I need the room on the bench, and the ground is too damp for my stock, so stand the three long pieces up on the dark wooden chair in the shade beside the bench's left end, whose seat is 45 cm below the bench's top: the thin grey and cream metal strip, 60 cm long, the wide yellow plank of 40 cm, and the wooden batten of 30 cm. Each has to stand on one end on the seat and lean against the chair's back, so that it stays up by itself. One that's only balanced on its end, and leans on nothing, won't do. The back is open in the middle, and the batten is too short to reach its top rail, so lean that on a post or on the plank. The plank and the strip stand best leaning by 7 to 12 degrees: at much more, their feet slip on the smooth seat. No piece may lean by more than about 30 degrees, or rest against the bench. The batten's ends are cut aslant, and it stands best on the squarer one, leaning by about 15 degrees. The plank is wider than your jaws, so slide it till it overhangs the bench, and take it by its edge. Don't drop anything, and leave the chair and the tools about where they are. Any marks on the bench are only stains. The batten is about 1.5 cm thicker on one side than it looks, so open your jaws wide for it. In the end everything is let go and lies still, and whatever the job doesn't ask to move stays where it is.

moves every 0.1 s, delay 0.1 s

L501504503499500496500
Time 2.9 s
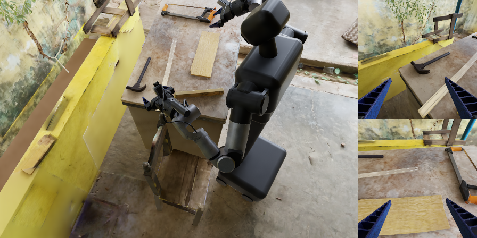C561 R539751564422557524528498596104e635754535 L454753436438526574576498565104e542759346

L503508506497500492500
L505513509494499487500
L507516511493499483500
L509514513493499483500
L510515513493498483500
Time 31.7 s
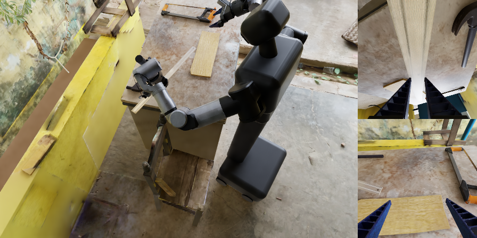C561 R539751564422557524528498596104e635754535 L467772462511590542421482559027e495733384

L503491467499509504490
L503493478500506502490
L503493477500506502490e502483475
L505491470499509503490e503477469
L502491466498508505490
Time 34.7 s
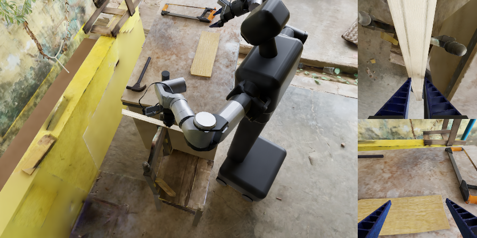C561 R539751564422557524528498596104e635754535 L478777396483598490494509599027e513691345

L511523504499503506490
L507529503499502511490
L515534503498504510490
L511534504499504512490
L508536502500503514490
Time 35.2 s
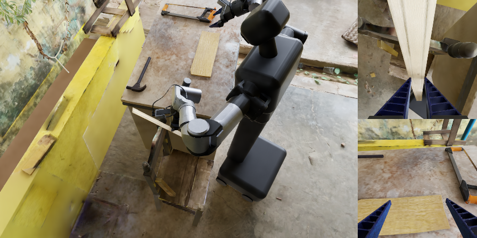C561 R539751564422557524528498596104e635754535 L480791397463592489496510599027e511703344

L508527501500502509490
L504524502501503510490
L493525504502504517490
L499529504502504515490
L498526506502504515490
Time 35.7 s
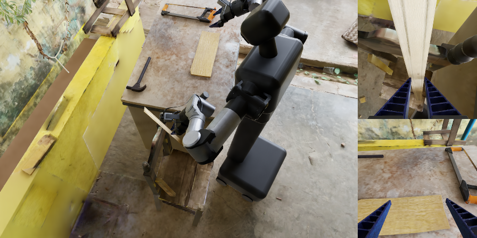C561 R539751564422557524528498596104e635754535 L477804400438578496501506600027e513724343

L495527507502505516490e521545498
L496529507503505516490
L500521504502503508490
L499518502500502501490
L492516505501502502490
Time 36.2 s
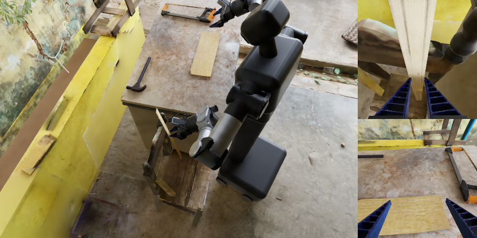C561 R539751564422557524528498596104e635754535 L475815403423564502506504600027e520741343

L492516505
L494513505
L495508505501501501490
L496507505
L496507504
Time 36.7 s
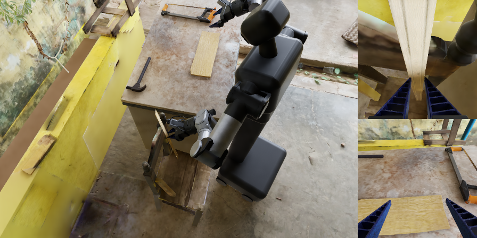C561 R539751564422557524528498596104e635754535 L471821404422562503507504600027e521744345

L496505504
L497504504
L497505504
L497505504
L497503504
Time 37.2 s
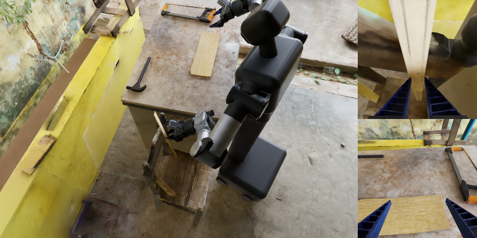C561 R539751564422557524528498596104e635754535 L470824404421562503507504600027e521746346

L499501504
L500500503
L500500503
L500500503
L500499503
L500499502
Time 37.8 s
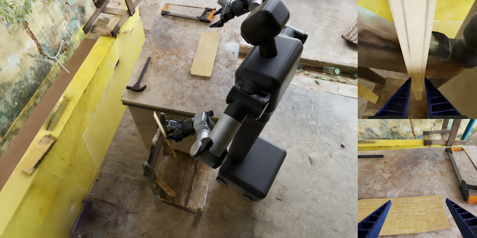C561 R539751564422557524528498596104e635754535 L469825404422562504507503600027e521746346

hold
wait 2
L500502501
L500505501
L501506500
L501506499
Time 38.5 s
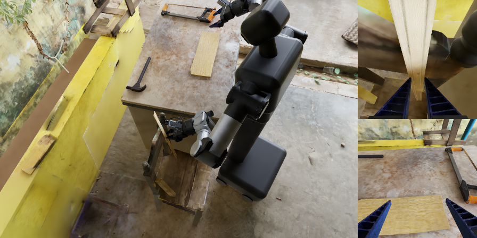C561 R539751564422557524528498596104e635754535 L469826405421562504508503600027e521747346

L500506499
L500500500
L500500500
hold
L499501498
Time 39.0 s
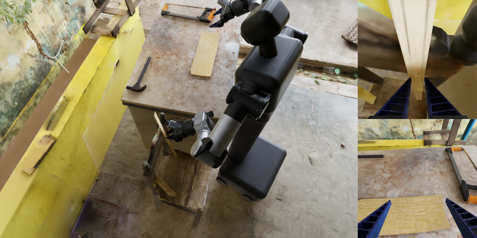C561 R539751564422557524528498596104e635754535 L469827405422562505508503600027e521747347

hold
hold
L497500499500500500514
L495500500
L494500500500500500506
L496501500
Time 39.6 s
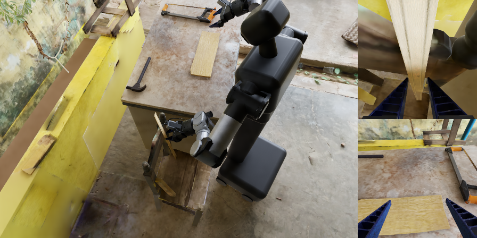C561 R539751564422557524528498596104e635754535 L468827406422562505508502600038e521747347

L498500499500500500504
L500500499500500500506
hold
hold
hold
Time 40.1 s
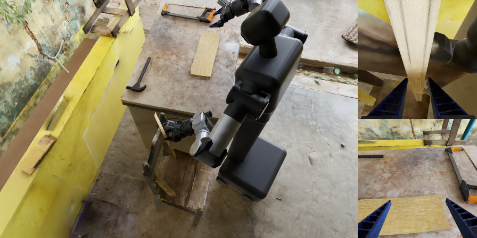C561 R539751564422557524528498596104e635754535 L467827405421562505508502600041e521747347

hold
L503501500500500500514
L505500500500500500514
L504500500500500500507
L501500498
L501501497
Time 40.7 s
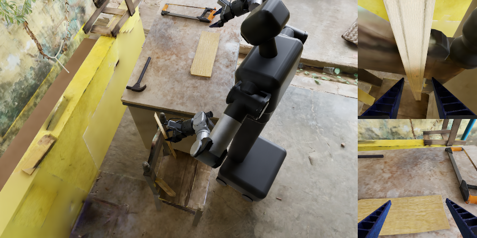C561 R539751564422557524528498596104e635754535 L468826406422562506509502600054e521747347

L501501497
L500501497
L500500498
hold
hold
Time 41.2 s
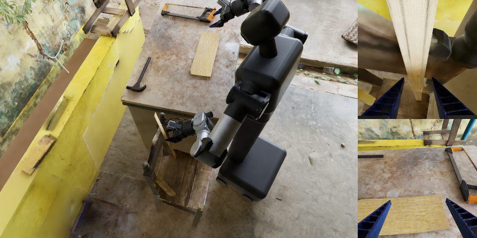C561 R539751564422557524528498596104e635754535 L468827405421562505508502600054e521747346

hold
hold
R499504505498504499460 L511495495500499499500
R498508510496507498460 L521490491
R497510513495508497460 L527492484501498497500
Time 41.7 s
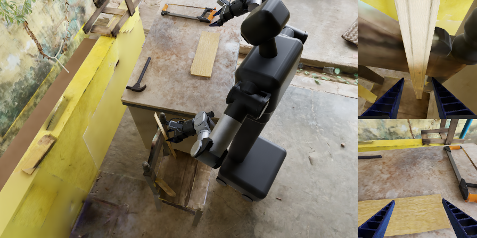C561 R539753566424559527533501594071e634753536 L472825404422562504507502600054e522745345

R497511515494510496460e498488510 L529495480501496494500
R497512515494510496470e499486511 L529495478501495494500
R498507509498505498487 L517496488501497497500
R498509511496508497500 L517500486502494493500
R497514518493513496500 L523502481504489489500
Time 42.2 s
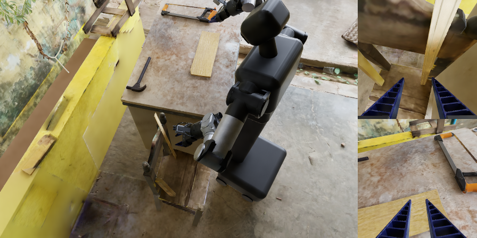C561 R538758572432565533549507587029e632749540 L485823395429570500499499600054e525740339

R497510512496508497500e496489508 L515500487503493493500e507491491
R498511511496509497500e497488508 L507501497503493494500e504498496
R499516517493514496500 L508505502505489490500
R497519519492515495500 L507503505507487490500
R497518518493515495500 L504502505506486490500
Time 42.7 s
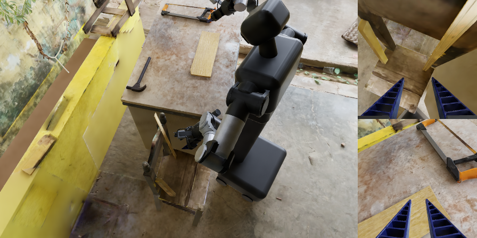C561 R537765581445574539568513572029e626745543 L492826391443582493478494597054e525737338

R497519517493516495500e484488507 L504502505506487490500
R497519517492516496500e484486508 L503500506506486491500
R499518517493515496500 L505501506506487490500
R500518516494516495500 L504501507506487490500
R500519514494516495500 L504500507506487490500
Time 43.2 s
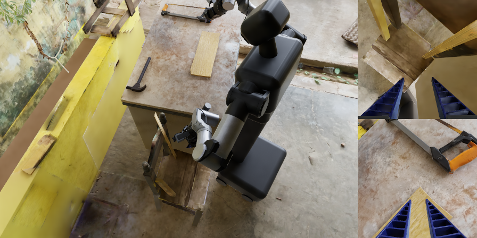C561 R536775590463583543587514547029e616741545 L497827393464593489453493588054e523737339

R499518513494517496500 L504499508506486490500e500501500
R501518512493517496500e480488502 L504499507506486490500e501501500
R501518510493516496500e480486503 L506499505506486490500
R503515512495517495500 L506498506506486490500
R502515509495517495500 L505498506506486489500
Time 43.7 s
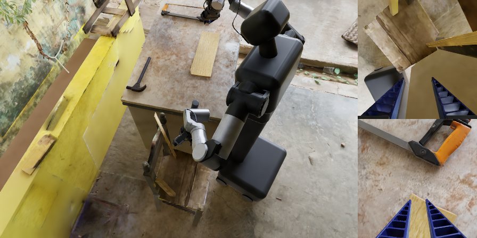C561 R537784597483589542598511516029e604737545 L502827395487599492431497572054e522736339

R504515505495517496500 L504498506506486489500
R506514504495517496500 L504497505506487490500
R506513502495516495500 L505496505506487490500
R507511501495517495500 L505496504506486490500
R507508499496514496500e481484496 L504495505506486489500
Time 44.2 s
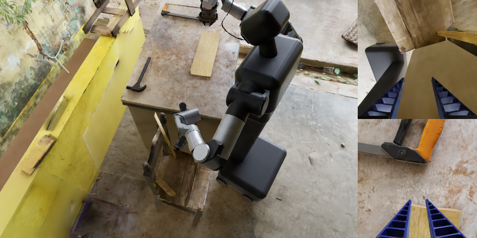C561 R540791599503593536599503484029e592732543 L507825398510600501416507554054e523734338

R505505498497510497500 L504495504505487490500
R504502501499505498500 L500497503503492495500
L500498503503493496500
L502497504504492495500
L501497503504492495500
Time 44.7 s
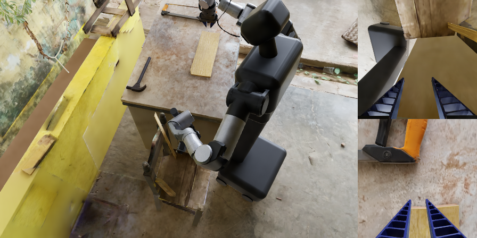C561 R541792598508594533597500475029e588729541 L510823399523597510410517540054e524734337

L501497503503494495500
L500497503503494495500e505505499
L501497503503493495500e506505499
L501498501502495497500
hold
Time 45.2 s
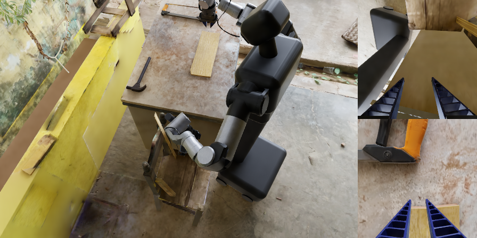C561 R541792598508594533597500475029e587729541 L511822400530594517408523531054e526735336

hold
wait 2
R500507500 L500499497501496497500
R500514500 L501497493501493494500
R501518499 L502496490502489492500
R502518500 L505494490503487489500
